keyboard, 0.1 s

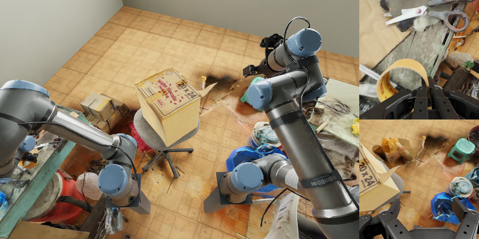R 347 582 589, -2 88 48, 100 0 5, 87. L -817 1066 362, 0 100 0, 100 0 2, 5. Camera 1132, 2 85 52, 100 -3 0

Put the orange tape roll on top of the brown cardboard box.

L> d1 r9 x5
